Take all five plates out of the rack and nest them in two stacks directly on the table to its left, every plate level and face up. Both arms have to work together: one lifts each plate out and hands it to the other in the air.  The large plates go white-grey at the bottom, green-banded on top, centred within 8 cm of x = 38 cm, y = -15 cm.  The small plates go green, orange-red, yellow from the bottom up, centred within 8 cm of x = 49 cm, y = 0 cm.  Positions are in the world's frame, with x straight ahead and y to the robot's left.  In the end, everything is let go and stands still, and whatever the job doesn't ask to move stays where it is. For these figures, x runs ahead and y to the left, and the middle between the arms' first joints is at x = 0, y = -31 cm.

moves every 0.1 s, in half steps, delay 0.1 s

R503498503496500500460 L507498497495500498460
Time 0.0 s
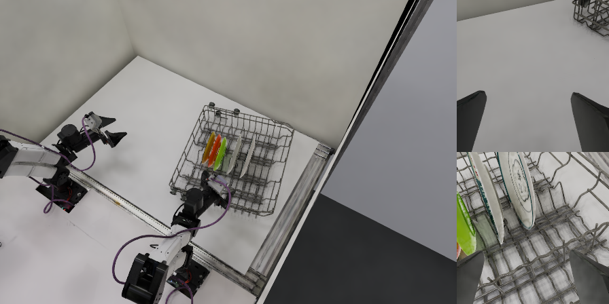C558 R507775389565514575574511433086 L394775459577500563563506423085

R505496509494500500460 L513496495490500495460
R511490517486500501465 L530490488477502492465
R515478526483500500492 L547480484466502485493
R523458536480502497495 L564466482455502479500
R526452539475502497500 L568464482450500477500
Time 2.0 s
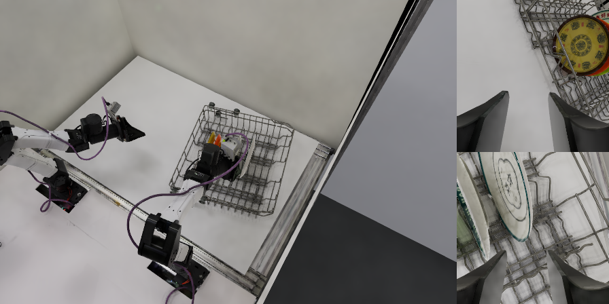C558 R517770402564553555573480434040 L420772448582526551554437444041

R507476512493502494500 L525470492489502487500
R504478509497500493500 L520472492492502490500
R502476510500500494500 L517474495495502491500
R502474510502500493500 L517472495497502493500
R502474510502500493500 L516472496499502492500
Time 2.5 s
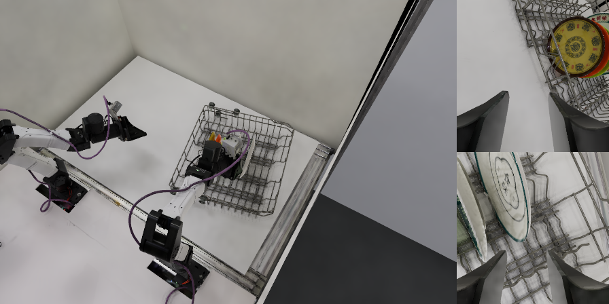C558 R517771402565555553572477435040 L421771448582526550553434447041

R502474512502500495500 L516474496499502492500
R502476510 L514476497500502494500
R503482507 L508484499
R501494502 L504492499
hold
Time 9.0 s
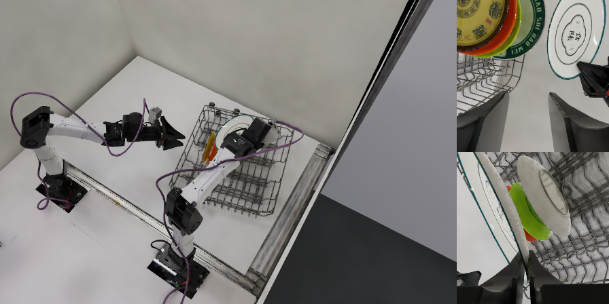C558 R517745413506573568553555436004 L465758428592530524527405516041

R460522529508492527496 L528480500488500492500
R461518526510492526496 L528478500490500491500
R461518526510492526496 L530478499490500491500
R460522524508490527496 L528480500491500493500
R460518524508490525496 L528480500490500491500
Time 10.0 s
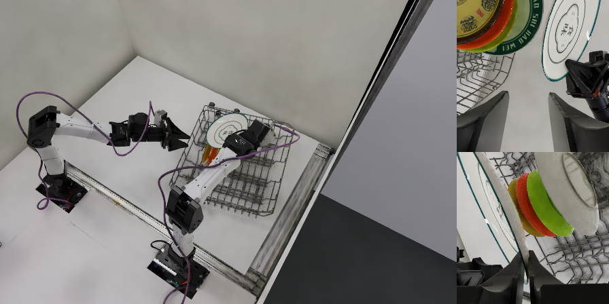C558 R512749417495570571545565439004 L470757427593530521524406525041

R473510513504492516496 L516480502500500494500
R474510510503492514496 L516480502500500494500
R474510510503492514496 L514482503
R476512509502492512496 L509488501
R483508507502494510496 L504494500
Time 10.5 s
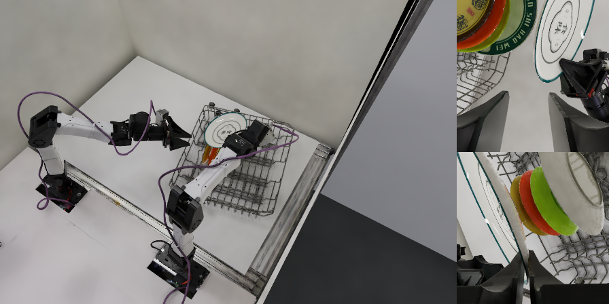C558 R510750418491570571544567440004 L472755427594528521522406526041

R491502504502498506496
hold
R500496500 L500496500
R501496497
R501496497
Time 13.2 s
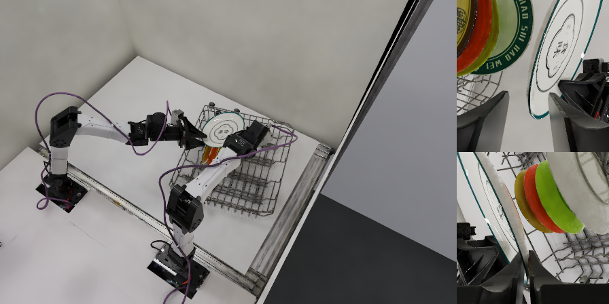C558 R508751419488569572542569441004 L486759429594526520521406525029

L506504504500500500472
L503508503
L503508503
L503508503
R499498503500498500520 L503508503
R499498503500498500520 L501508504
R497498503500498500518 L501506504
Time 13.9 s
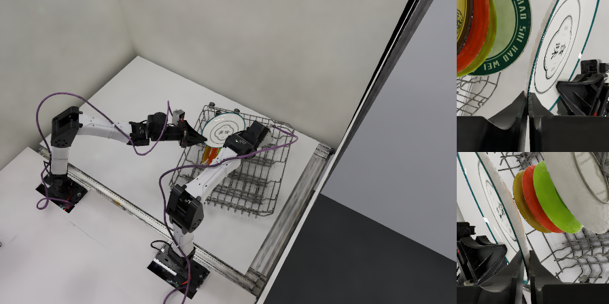C558 R509751419489569572542569440021 L487759429594526520521406526003

L499500503
L497494503
L497494503
L497496503
R498496494502500499500 L497498503
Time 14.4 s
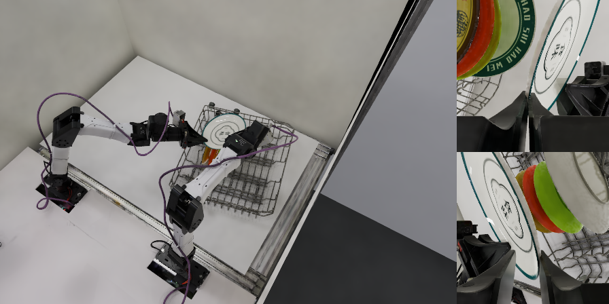C558 R509750419489569572542568441023 L487760429594526520521406526003

R499490487504502499500
R502478473506504493500 L485504506
R506464459508508488500 L473510508503500503498
R504468460505506479500 L449524518506502504498
R501482470500504472500 L424540525505504509498
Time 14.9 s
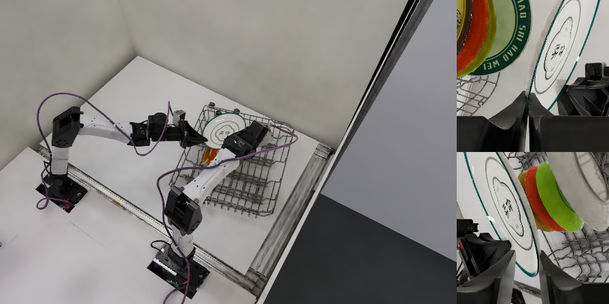C558 R509746416493567574544568442023 L486758429595524519519405525003

R505502481495502470500 L417548530506504510498
R509528490488502470500 L418538532507504506498
R510546494483502468500 L420506527509506496498
R514552492482504466500 L417486524512508491498
R515548490484504463511 L418476526512510487498
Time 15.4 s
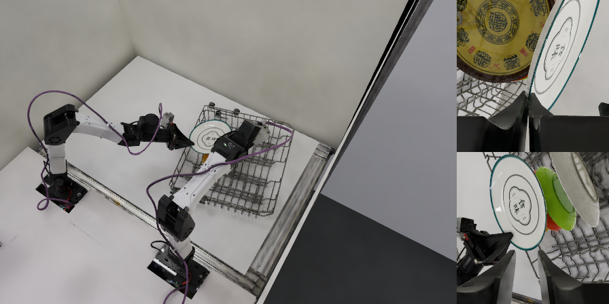C558 R507744414502569572555559442023 L469775435591538518533409523003

R517542489487504462510 L419476529512508487498
R518540491488504459508 L419486529513510489498
R516544492488504459500 L420494525512510493498
R517546493488506459500 L419496523512510493498
R519546493488506459500 L419498523512510493498
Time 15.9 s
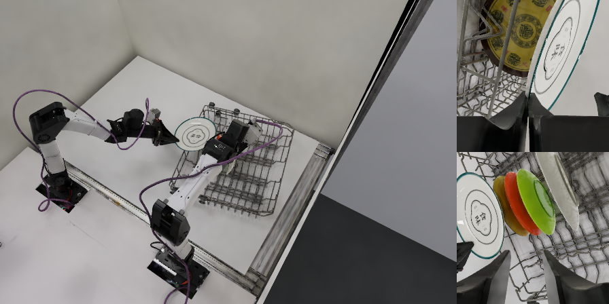C558 R505749412514571569567545440033 L453779442590539517536409519003

R520546492488506459500 L419498523512510493498
R522546491490506459500 L419500523513512495498
R520546492490508459500 L419504523514512497498
R520546492490508459500 L420506520514512497498
R521544494490508459500 L419512519513512499498
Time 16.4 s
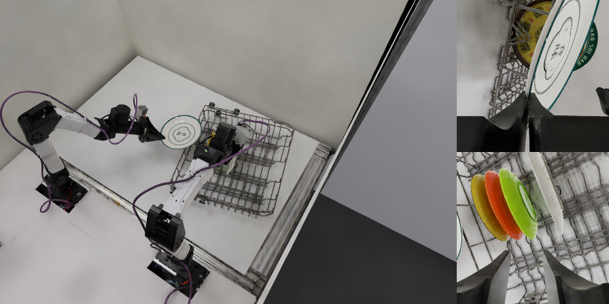C558 R504755411526571566575528440033 L437783450590541517539409514003

R523542493490508459500 L419516517511514502498
R522544491490508457500 L416520516512514504498
R522544491490510457500 L415526514510514505498
R522542489490510457500 L414532510507514508498
R524540491491510456500 L416536509506516510498
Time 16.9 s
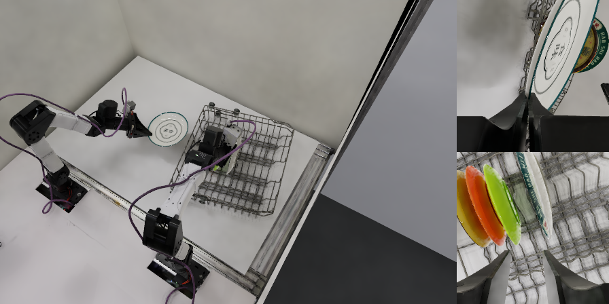C558 R503762411539568562580509440033 L422788457588543518543410507003

R526536490492510458500 L419538506506516510498
R526534490493510460500 L423536502506516510498
R525526492495512465500 L441530493503516507498
R525522492497512469500 L452532487500514506498
R524518491496512474500 L462530485500514504498
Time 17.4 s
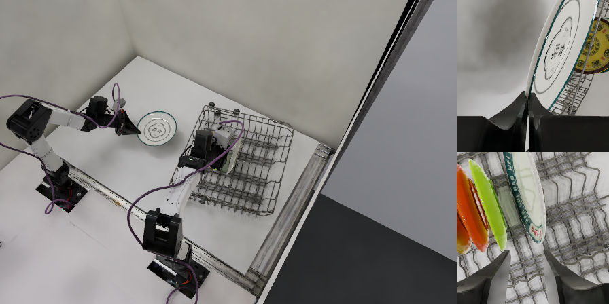C558 R503766411550562560580493441033 L409793463585549518550413501003

R523520489495510476500 L466530485498512505498
R523520487496510478500 L469530486496510506498
R521522488495510481500 L475530484495510504498
R518522486495510483500 L479524485494508502498
R516520487496510484500 L482522488494508500498
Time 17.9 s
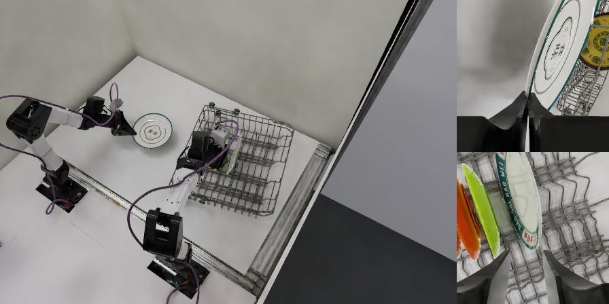C558 R504767412555558560579486441033 L404797464584552517553415496003

R516524485494510485500 L482520488494508500498
R516526485494510485500 L482520488494508500498
R516524485495510487500 L487514488494506500498
R516524485496510489500 L493508488493506498498
R516524485495510491500 L497504486492506497498
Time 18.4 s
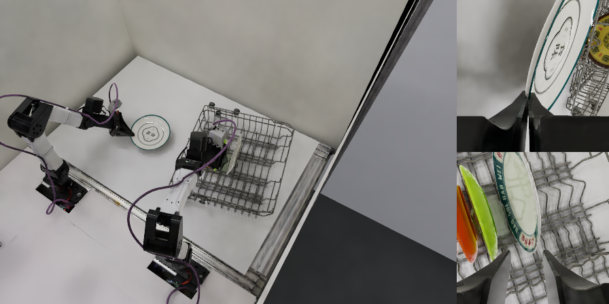C558 R504767412557556560579483441033 L401800464583554516555417494003

R515524483495510491500 L498502488492504497498
R511520485495508493500 L498500488492504497498
R509512490496506495500 L499500487492504497498
R506504498 L500500489492504497498
L501500491494502496498
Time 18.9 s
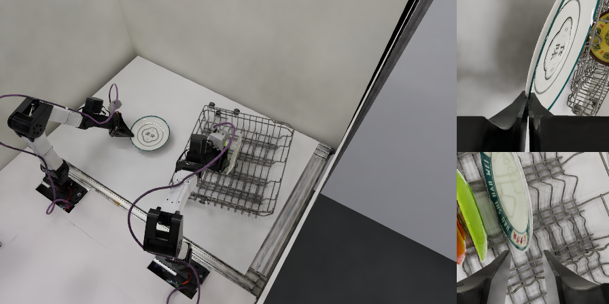C558 R506770410561556556576479438033 L401800463583553514554416495003

L500500496
hold
R498504501
R498504501
R498504501
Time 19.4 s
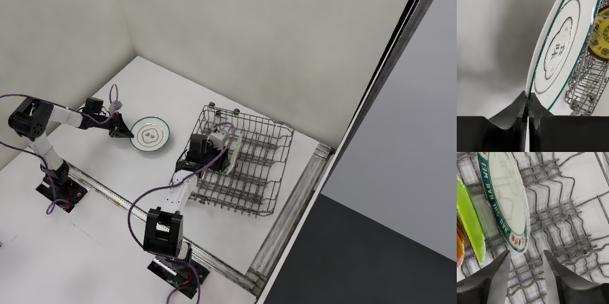C558 R506769410562555556575479438033 L401800463584553512553416496003

R498504501
R498504501
hold
hold
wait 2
L499504498
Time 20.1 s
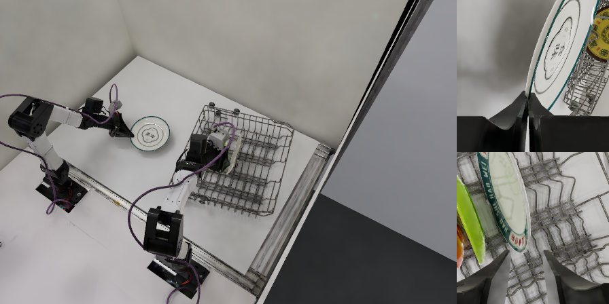C558 R506770410562555556575478438033 L401800463584552513553415496003

L499504496
L497504497
hold
hold
hold
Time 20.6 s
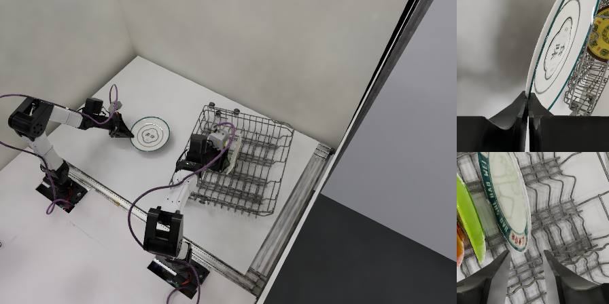C558 R506770410562556556575479438033 L401800463584552513553415496003

hold
R507506508498502501500 L500508500496500501498
R516514513496504501500 L501514502493500503498
R527522520493506503500 L501524502489498504498
R536520527494508502500 L501528504486498503498
R543514528496510501500 L502524506488498502498
R547512527498510501500 L504520509490498502498
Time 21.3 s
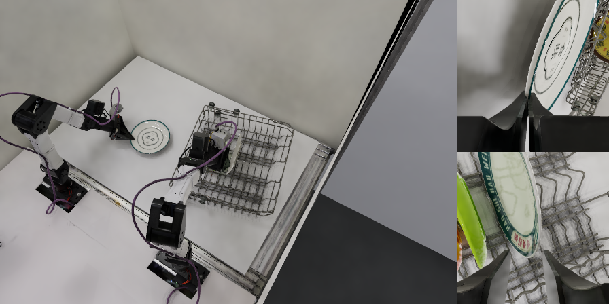C558 R508777413561561551575476439033 L400806461583556509556417503003

R538506521500508500500 L505508513
R533498517502508499500 L506500515
R522488513504506499487 L507494517
R519480510506504498487 L506494515
R517480506506504498489 L506492515
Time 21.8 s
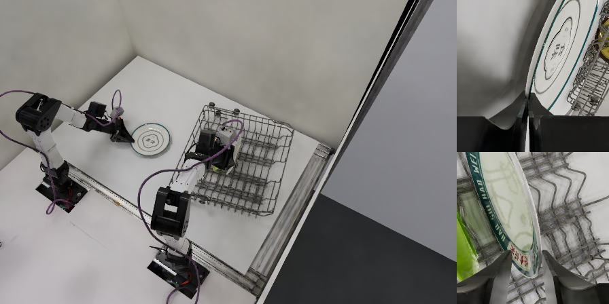C558 R511780415561563547574475438021 L400808461583556508556417506003

R516484502506504498500 L506492515
R516484502506504498500 L506494515
R514484503506504498500 L506494515
R507482506506502498489 L505494513
R495482508506498498489 L504494511
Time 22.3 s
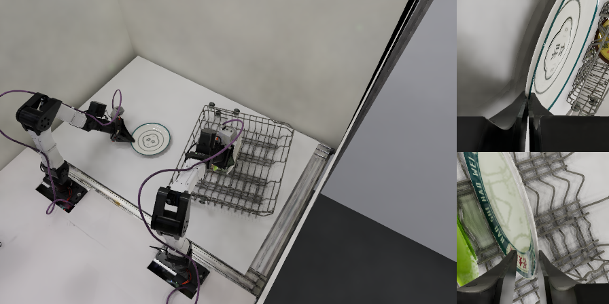C558 R512779415562563547574475437017 L401808462583556508555417505003

R491486505506498498483 L502496506501500502514
R494490502504498499490 L501498504501500502512
R494492502 L500500500499500503511
R497494497 L498504494
R497494497 L497506493
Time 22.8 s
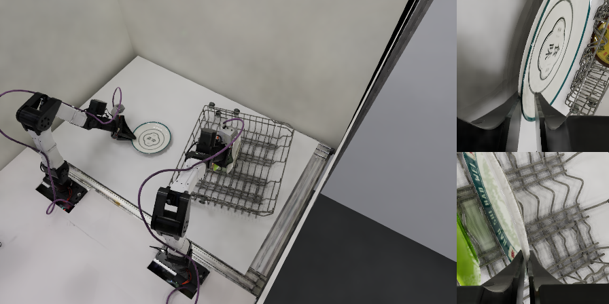C558 R512778416562562548574476437003 L401806464583555509555416504014

R495494498 L498504494
R496486495 L493502494499498503500
R495480493505500496497 L490498495
R499460486510502494497 L484492498502496499500
R502440478517502493497 L477486496504492499500
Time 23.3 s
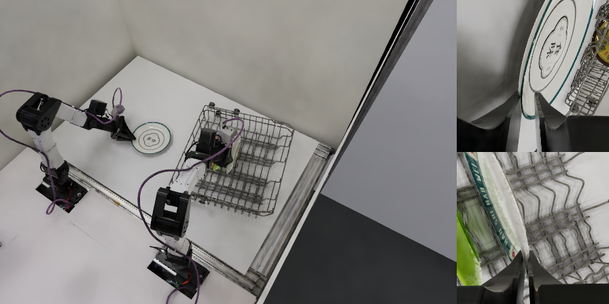C558 R512777416561562549574476437003 L401807463583556508556417506014

R505418468522506491497 L466478496507490497500
R511410461526508490497 L462474491509488496500
R513426463522508491497 L467476492509490496500
R526434466517508504497 L472476489504490494526
R537438473514504518497 L477476485500492489526
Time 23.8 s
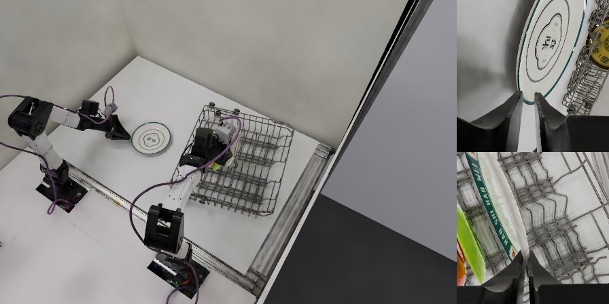C558 R512760412565550558573483433003 L395802463583554516554416506021

R538444481511502523497 L481478484497492486519
R524420501521496531497 L496464474494494479500
R505410517528492538497 L513448467494496472500
R476418533531486546497 L532434462492496469500
R462432545532486550497 L544424459493496466500
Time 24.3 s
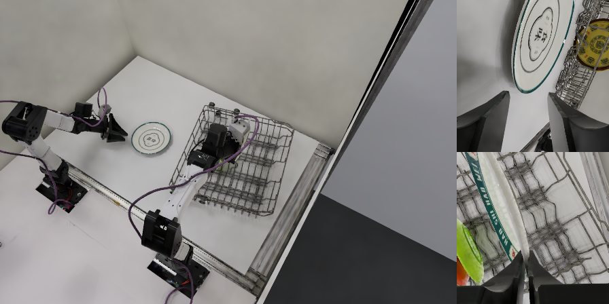C558 R519744411558552563573501432003 L393797461585548521546412514040

R436470555527484554497 L556424457492498469500
R420498559523484558497 L562426454492498469500
R433508550516488547497 L544444470493496477500
R425514551513488544497 L538454477495494481500
R422514554515490544497 L538460483496490484500
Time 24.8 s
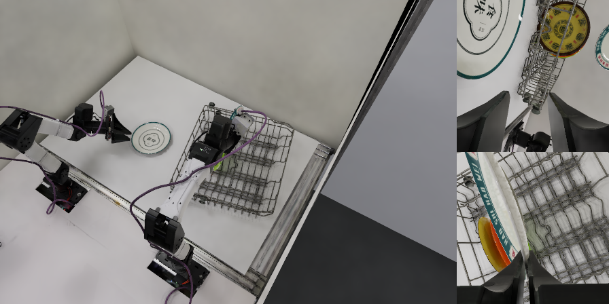C558 R510742417539557572574527438003 L403786454592535518532407518040

R427512554513490540497 L540464480497492486500
R423520556512490541497 L543464479499490486500
R422530554510492541497 L541464484501488487500
R422536554508494542497 L541468484501488487500
R419546551506494543497 L544468487501488487500
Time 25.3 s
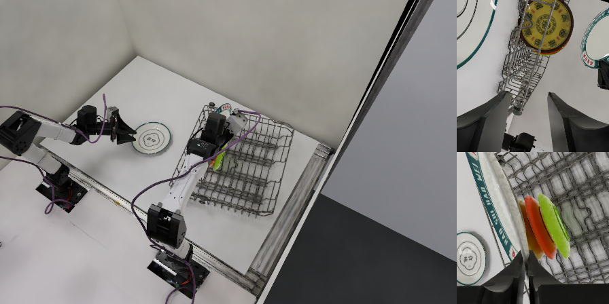C558 R497746424523561576569544443003 L411781449593530519526406522040

R419558551504494543497 L546468491501486487500
R420568548502494544497 L548470490501486487500
R418572549500494545497 L551474493501486487500
R419568546501494542497 L551476499502486489500
R427560544503496540497 L550476506502486489500
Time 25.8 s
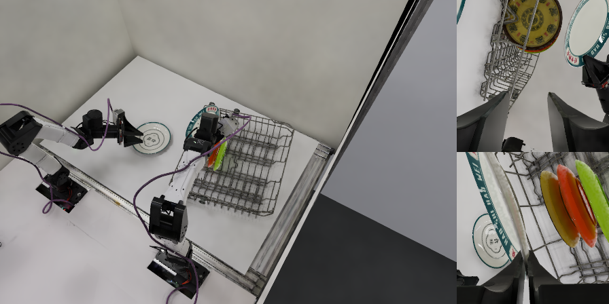C558 R483757431507566575560557444003 L420778444594527520522406525040

R438548535502496533497 L543472511504486488500
R448538531503498531497 L537466513508488486500
R453532529504498526497 L531470514506490487500
R456530526503498525497 L528472511506492489500
R457532523502498521497 L525474509506492489500
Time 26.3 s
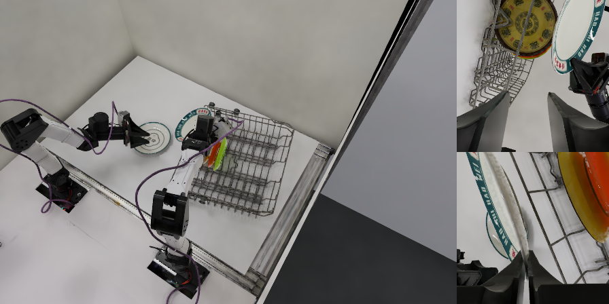C558 R475763434497566575552565444003 L426777445594525524519406527040

R463530521501498519497 L522476506506494489500
R468528517500498517497 L522476506506494489500
R470526516502498516497 L520478507506496489500
R471526513502496516497 L520474507507496491500
R469526514500496517497 L519474505507496491500
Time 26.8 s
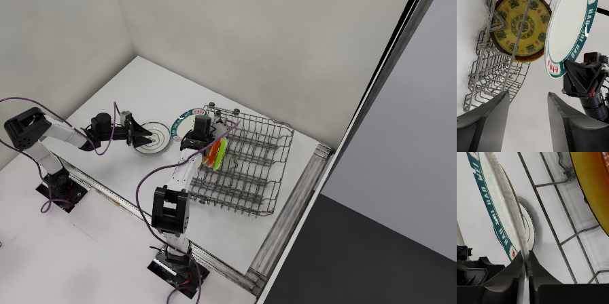C558 R472766436494566575548568444003 L429776445594524525517405528040

R471524513499496515498 L517476504507496491500
R477520511501496513497 L514480503505496492500
R480516508502496510498 L510484505505496492500
R483514507501498508497 L508482505505496492500
R483514507501498508497 L508480503505496492500
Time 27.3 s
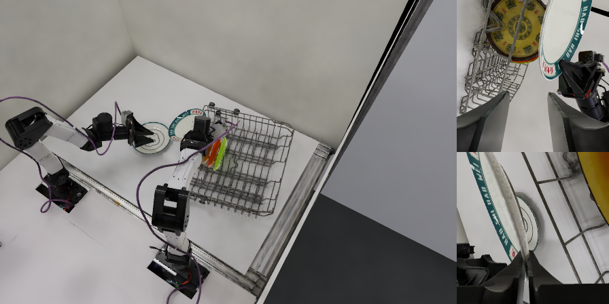C558 R470767437491566575546570445003 L430776445594524525516405528040

R485514506501498508497 L508480503506498493500
R485514506500498506497 L507482502506498493500
R491510504 L505488502505498496500
R495504504 L503492503
hold
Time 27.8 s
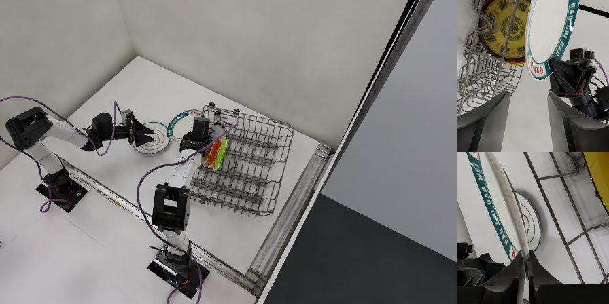C558 R468769438488565575544571445003 L431773445594520527513404525040

hold
hold
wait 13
L514508503498502501500
L527514509
L547518516497506499500
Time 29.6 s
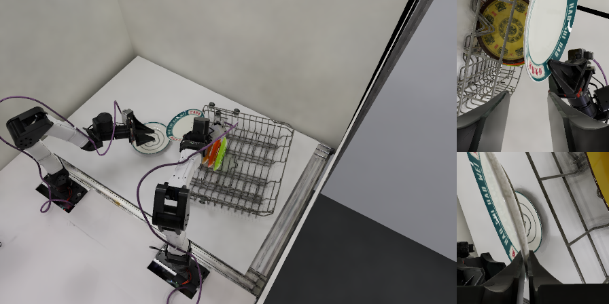C558 R468769438488565575544571445003 L432775447594521527514404526040

L560514515496506495500
L565502511499508492500
L565494507503510490500
L552486501503508490500
L539484500503508490500
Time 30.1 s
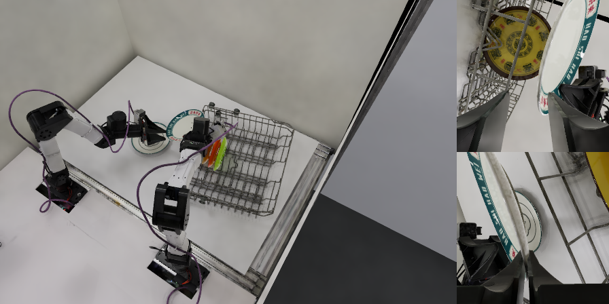C558 R468769438488565575544571445003 L444780451594523525516405528040

L520484492503506492500
L512484491502504493500
L506484489502504493460
L505484490502504493460
L505484490502504493474
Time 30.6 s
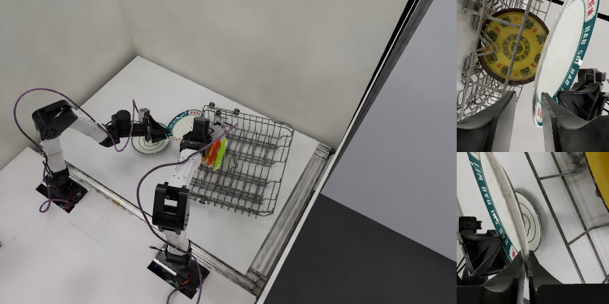C558 R468770438489566574544571444003 L446779451595521524515405527003

R499494503 L503490490500504496500
R499494503 L503490490
R499494503 L503490490
R499494503503498501521 L503490490
R499494503503498501521 L503492490
R499496503503498501519 L502492493
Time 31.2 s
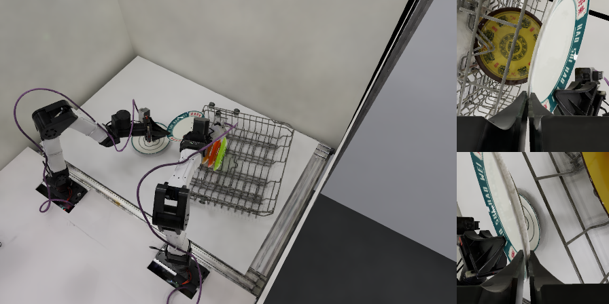C558 R468770438488565575544571445021 L446779450595521523514405527003

L499494498
L497498508
L497498508
L497500508
R504492488500502500500 L497502508
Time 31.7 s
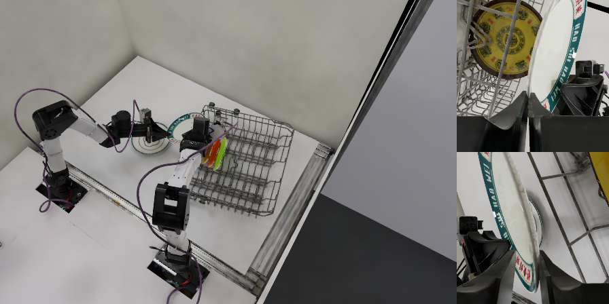C558 R468769438488565575544572446022 L447778449596519521514405527003

R506484478502502499500 L496502506
R510474464503504490500 L493504505
R512462448504506483500 L489504504503500503498
R517472444497506469500 L476512509505500507498
R524494446488506458500 L462522513507502512498
R529518452480504450500 L442530516510504520498
R531536453474504444500 L429530515513508523498
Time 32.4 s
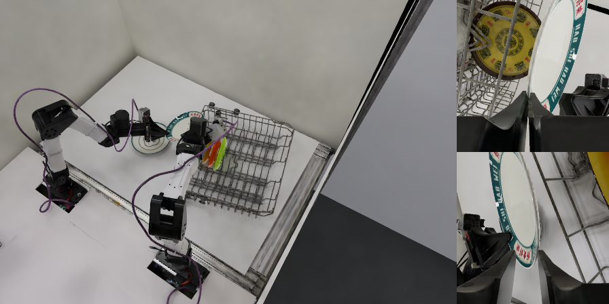C558 R470762433498564577553566447023 L444780452595521522515405526003

R539534452475504441500 L420520514517512521498
R548528451476506439500 L417520513519514522498
R551524450477506436500 L413528508518516525498
R554524447477508436500 L413538504515518528498
R555530444475508435500 L412542500513518529498
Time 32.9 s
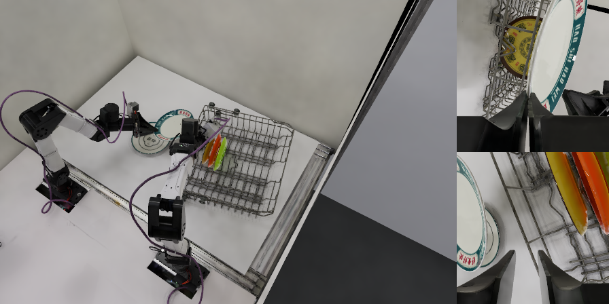C558 R475766429519569570570541441023 L429782458593529522525405516003

R558540439473508436500 L411544498513520529498
R559548436471508436500 L411546496511520528498
R558548439472508438500 L414548493511520528498
R548530453479508450500 L437540486506518521498
R545520461484506455500 L446538482504520520498
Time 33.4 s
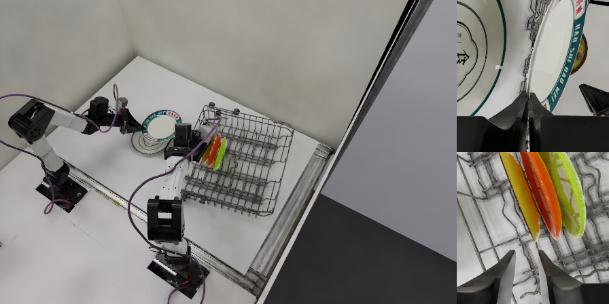C558 R482773422542568561577509437023 L414788464589539521539408507003

R542516464486506458500 L452534482503520518498
R537522464484506459500 L452530487504518516498
R531520464486506465500 L460520492505514513498
R529516469488506468500 L471514492504514509498
R527518470488506470500 L479510491503514507498
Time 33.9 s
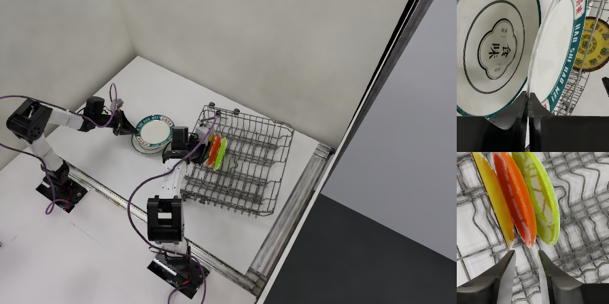C558 R487774420553562558577493437023 L407794463586547518547412503003

R525516471487506473500 L482508492502514506498
R521518472488506475500 L483510494500512506498
R521520472487506477500 L482512492498512507498
R521524472487506477500 L482514492498510507498
R519528471486506480500 L486514491496510506498
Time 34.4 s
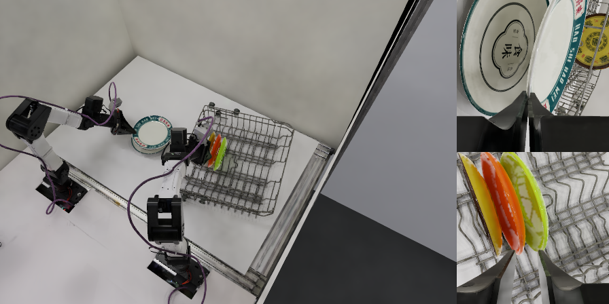C558 R489773419559557557576484437023 L404795465585549517550413497003

R515528473487506484500 L489512489495510504498
R511526474488506485500 L493508488494508502498
R509526475487506488500 L495504487494508502498
R509528475487506490500 L495502487494508500498
R509530473488506492500 L495502487494508500498
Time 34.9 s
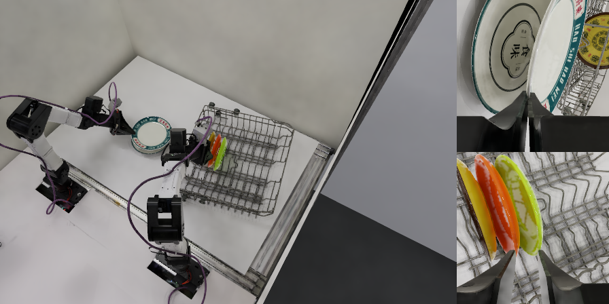C558 R490773419562554556575481436023 L403796465585550516551414496003

R506528476489504494500 L496500489494506500498
R505518485492504495500 L498502490494504500498
R502506495 L499502492
L500502496
hold
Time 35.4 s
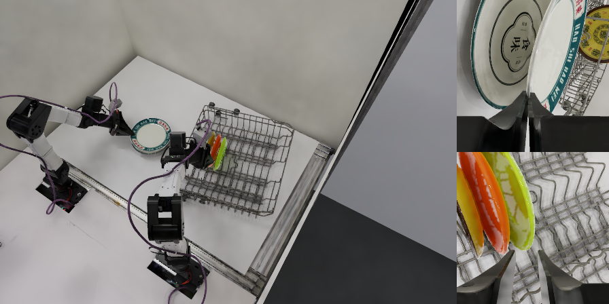C558 R491777416565555552572475436023 L403796463585551513551414497003

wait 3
R508506503496502501500 L501506508
R516514509494504502500 L501512514
R529524514492508501500 L501522519498502501498
R540524521492510501500 L501528523
R545516527496512501500 L501528523500504500498
